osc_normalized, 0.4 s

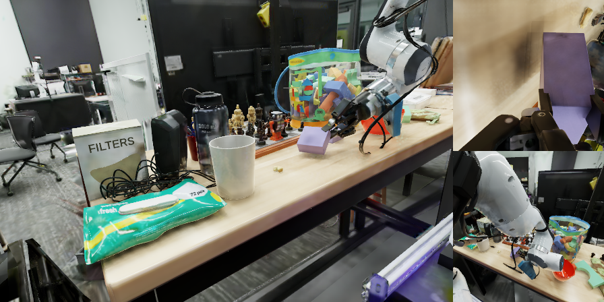R 382 -13 63, 29 83 -48, -17 54 82, 31. Camera -64 609 271, 81 -49 -32, -54 -84 -8

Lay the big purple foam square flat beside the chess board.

[0.001, 0.003, -0.001, -0.004, -0.003, 0.001, 1.00]
